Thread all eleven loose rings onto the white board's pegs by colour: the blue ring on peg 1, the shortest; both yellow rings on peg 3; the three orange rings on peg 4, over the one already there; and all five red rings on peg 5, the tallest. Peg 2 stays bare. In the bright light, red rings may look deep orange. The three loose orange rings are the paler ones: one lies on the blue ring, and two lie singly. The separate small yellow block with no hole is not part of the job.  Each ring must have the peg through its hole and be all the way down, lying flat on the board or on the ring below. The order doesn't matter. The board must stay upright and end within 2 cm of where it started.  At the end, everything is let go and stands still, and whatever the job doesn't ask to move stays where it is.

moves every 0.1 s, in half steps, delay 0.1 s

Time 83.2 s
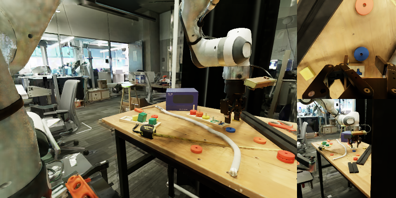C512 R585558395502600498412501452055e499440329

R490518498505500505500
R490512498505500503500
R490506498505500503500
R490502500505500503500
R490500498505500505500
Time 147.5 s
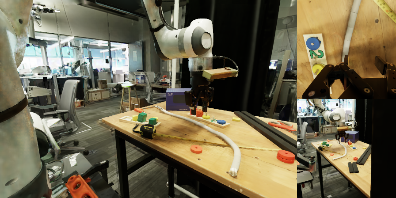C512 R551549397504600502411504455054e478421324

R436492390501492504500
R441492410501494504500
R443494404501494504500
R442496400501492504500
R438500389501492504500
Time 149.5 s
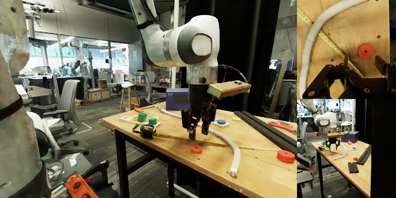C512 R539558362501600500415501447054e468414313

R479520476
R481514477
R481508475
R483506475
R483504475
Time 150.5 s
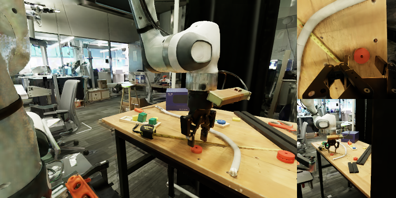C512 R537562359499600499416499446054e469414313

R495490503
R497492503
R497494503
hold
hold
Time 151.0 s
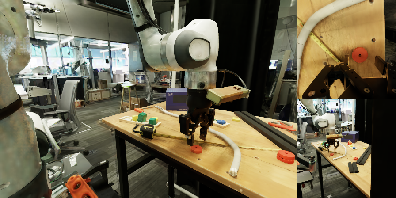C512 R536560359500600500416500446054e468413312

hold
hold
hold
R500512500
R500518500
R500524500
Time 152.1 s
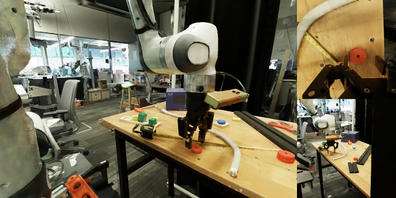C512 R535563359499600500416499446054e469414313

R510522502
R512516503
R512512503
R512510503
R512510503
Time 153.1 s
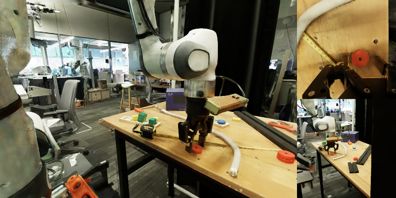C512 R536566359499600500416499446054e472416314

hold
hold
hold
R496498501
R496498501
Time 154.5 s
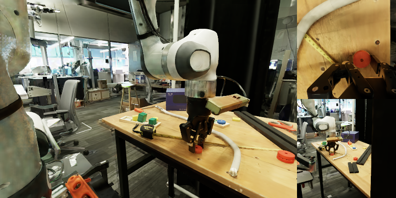C512 R537566359500600500416500446036e472415314

R499468498500500500486
R504432511502500499486
R507400524
R513398548
R516408570504500499490
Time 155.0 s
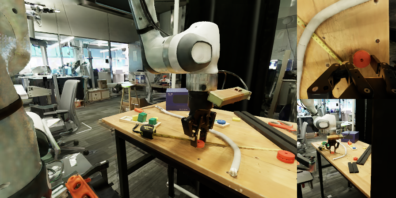C512 R539560360501600500416501446036e469414313

R515430584
R509458568
R512476573503502505490
R518486578503502505490
R526492590503502503490
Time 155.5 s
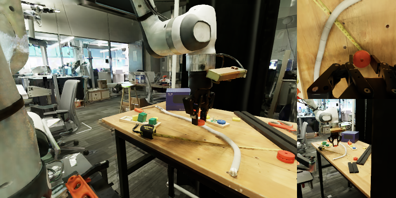C512 R543547374504600501416504446036e466413314

R523498577
R526504580
R530506583501500504490
R534506592
R529508577
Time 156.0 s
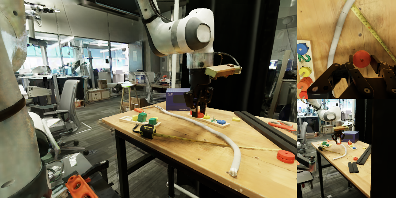C512 R547546388505600503416506446036e471416318

R530508581501500502490
R531508586
R535508595
R529506579
R530508583501500502490
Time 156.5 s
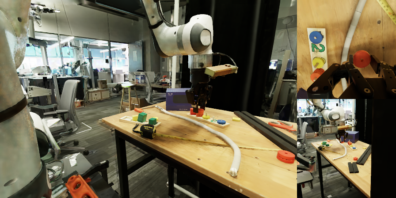C512 R552546402505600504416507447036e477421325

R533510586
R537508595
R530508581501500502490
R532510584
R533512584501500502490
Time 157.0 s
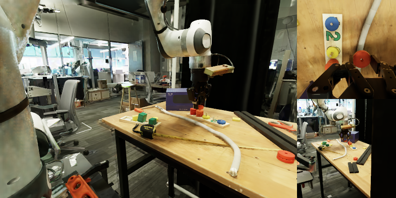C512 R557546415506600506416508447036e483428331

R533512586
R530510573
R525514566502498500490
R524514555
R521514548
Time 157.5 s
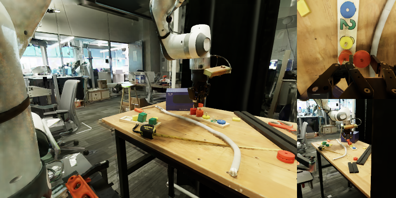C512 R561548427507599507416510447036e487434337

R519512542
R518510537
R513508530
R511512523
R508516518
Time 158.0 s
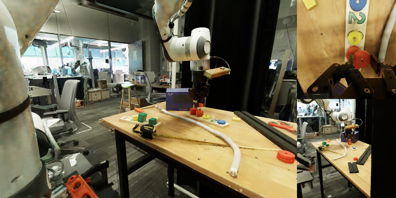C512 R564549432507599508416510446036e490439340

R507520514
R507522512
R506516510
R506510510
R506506510
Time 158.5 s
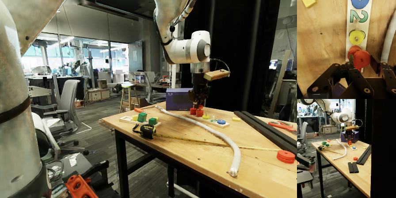C512 R564552433506600507416509446036e491441341

R506502510
R504502507
R504504507
R503504505
R503504503
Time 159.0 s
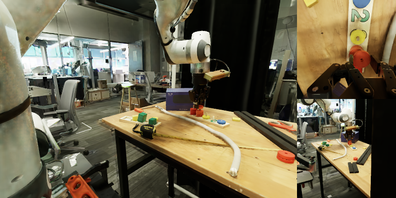C512 R564552434507600507416509446036e491441342

hold
hold
hold
hold
hold
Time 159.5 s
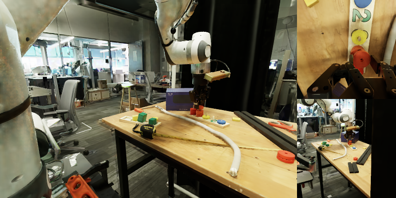C512 R565552434506600507416509446036e491442342

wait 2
R500502502
R503504507
R503506507
R503510507
R503510505
R503510505
R505506505
R506504508
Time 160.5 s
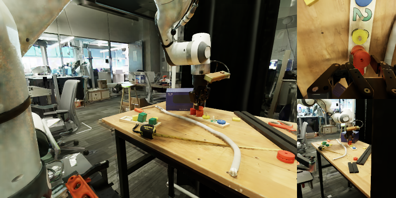C512 R565553435506600507416509446036e492443343

R506504508
R506504508
R507504506
R507504506
R505506505
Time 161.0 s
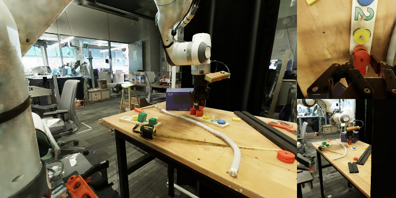C512 R566553435506600507416509447036e492444343

R503506503
R501506502
R500504500
hold
hold
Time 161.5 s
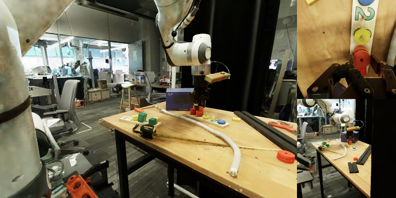C512 R566554435506600507416509447036e492445344

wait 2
R499504498
R497506495
R497506495
R497506497
R497504497
R497504497
R497502497500500498518
R497502497500500498518
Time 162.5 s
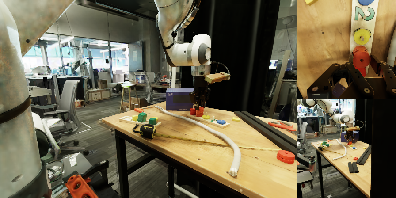C512 R566555435506600507416508446036e492445344

R491486496500502498518
R486470497502506500509
R458468496500518500500
R429468495500532502500
R423474494500532502500
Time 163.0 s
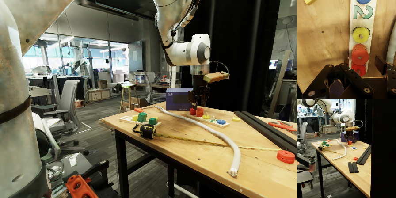C512 R563553436506600506413508451054e490443344

R410480491499536504500
R404482488499540504500
R420486483501536504500
R413486484501540504500
R407486484501542504500
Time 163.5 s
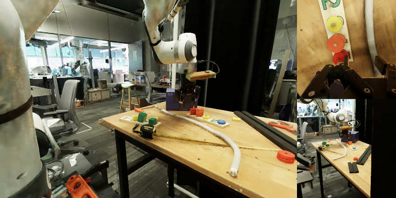C512 R548552437505600503405506469054e484437344

R419486485501538504500
R411486487501540504500
R407486486501542504500
R419486485503538503500
R413488485503540503500
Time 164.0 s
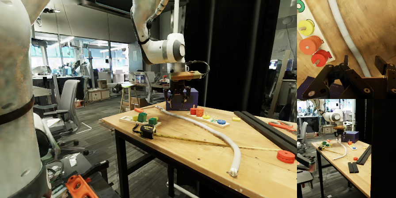C512 R533552437504600501400504492054e477432344

R407490486503542505500
R419492485501538504500
R415494486501538504500
R419496487501538504500
R423498488501536504500
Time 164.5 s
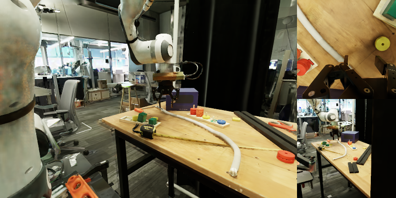C512 R520553437503600500401503511054e472429343

R444496487503528505500
R454500487503524503500
R462502487503522503500
R464506487501522502500
R463504489501520504500
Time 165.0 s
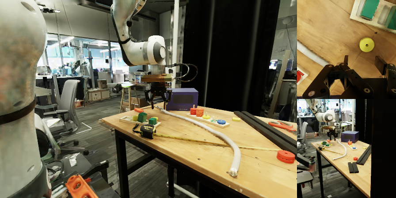C512 R511555436502600499404502526054e468427343

R467502492501518502500
R475498494503514503500
R481502493503512503500
R485504492501510502500
R490508491501510502500
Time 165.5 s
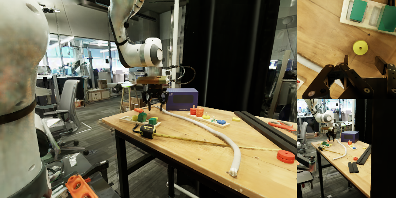C512 R507557436501600499405501532054e467427344

R489510493501508502500
R491508496501506502500
R490504498501506502500
R492502500503506503500
R491502502503506503500
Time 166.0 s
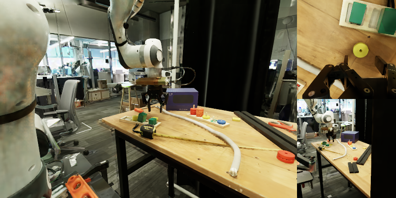C512 R507558435501600499406501534054e467427344

R492502500503506503500
R492502500
R492502498
R494500499
R496498499
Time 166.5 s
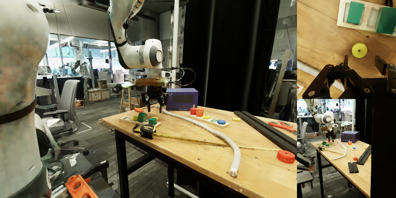C512 R506558435500600500407500536054e467427344

R498496500
R498496500
R500496500
R500496500
R500496498
R500496498
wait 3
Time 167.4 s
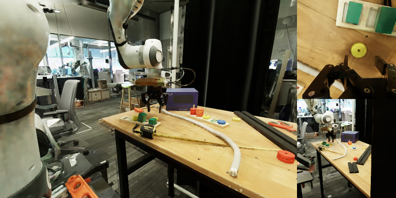C512 R506558435500600500407500536054e467427344

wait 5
R499508494498508500500
R499516485498518500500
R499524487498520500500
R498528491500516500500
R498528500502512499500
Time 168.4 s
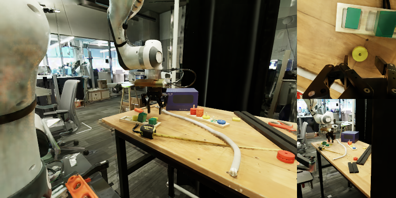C512 R506560433500600499410500543054e467427344

R499530504502510499500
R500526508500508500500
R500528508
R501530513
R503532513
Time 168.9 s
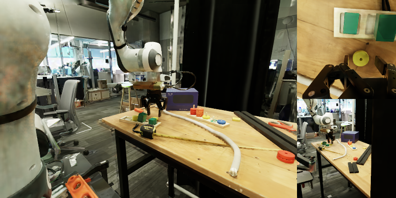C512 R505562431500600499412500547054e467428344

R503528513
R505524515
R505518515
R505516515
R505514515
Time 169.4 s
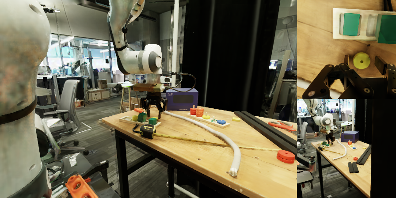C512 R506564431500600499412500547054e467429345

R503514515
R503514515
R503510513
R504506511
R503502507
hold
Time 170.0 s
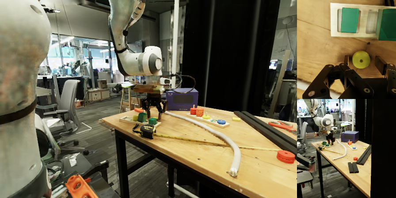C512 R506566433500600499412500547054e468430347

hold
R499496498
R499498496
R499498496
R499498496
R499498496
R499498496
R499498496
R499498496
R499498498500500500468
R499500498500500500468
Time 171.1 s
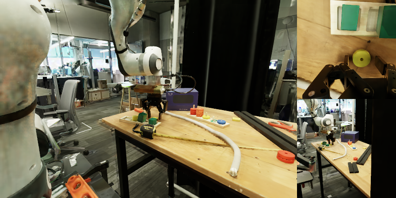C512 R506566434500600500412500548051e468430347

R499500498500500500471
R499498498500500500481
R499486498500500500486
R499470498500500500486
R513440497500490498486
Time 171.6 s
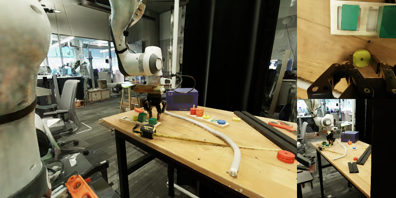C512 R506566434500600500412500548036e468429346

R528414494500480498490
R554414488501468496490
R578426484501464496490
R593446481501462496490
R601468483499462496490
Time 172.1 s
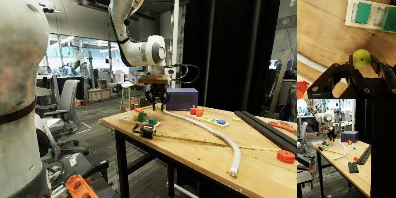C512 R515553433502600502406501535036e468426342

R604482486499460498490
R601488491499460498490
R604496496499460496490
R605502498499460496490
R605508500499460496490
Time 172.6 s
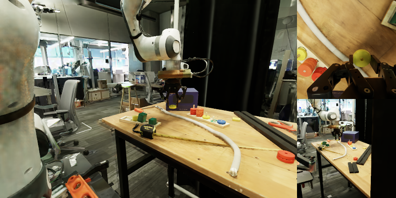C512 R532549429504600503401504514036e473426339

R607510501499458496490
R609510501499458496490
R608510503499458496490
R610512504499458496490
R606512505499460498490
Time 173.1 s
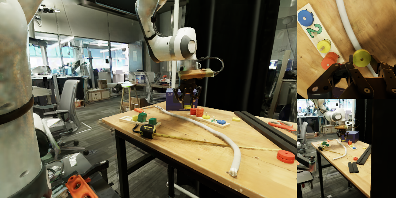C512 R550549426506600505401506491036e480430339

R597512507499464498490
R574512509500472498490
R564514509500476498490
R553514509500478498490
R550512508499480498490
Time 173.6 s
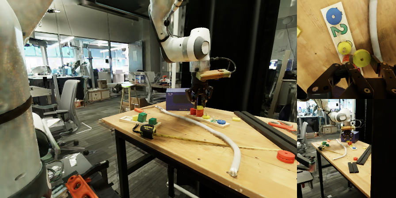C512 R562550425506600506403508476036e486435340

R548510507499482498490
R543510508499484498490
R535510508500488500490
R529514507500490500490
R523520506500492500490
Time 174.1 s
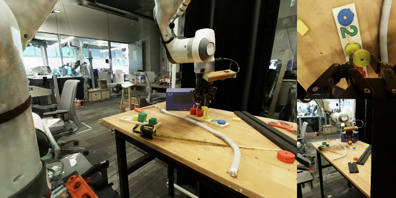C512 R567551425507600507405508470036e489438340

R521522507500492500490
R519522507500492498490
R520516509500492498490
R520512509500494498490
R520508509500494498490
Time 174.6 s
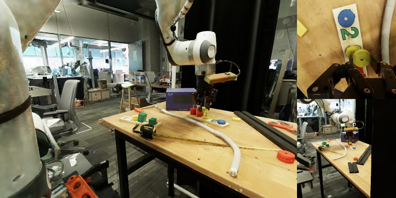C512 R567554425506600506405507469036e490439341

R520506509500494498490
R519506509500494498490
R519506509500494498490
R517506506
R511506505
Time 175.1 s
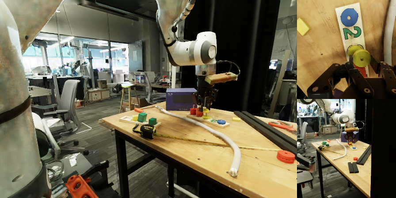C512 R569554426506600507406508467036e491440341

R505504503
hold
R498498501
R496496499
R497496497
